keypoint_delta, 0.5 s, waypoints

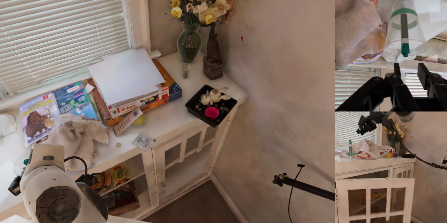R -392 596 266, -62 62 49, -62 0 -78, 32. Camera 1153, 1 78 62, 100 -1 0

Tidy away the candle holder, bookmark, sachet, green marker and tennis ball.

R494508502504499503498499497
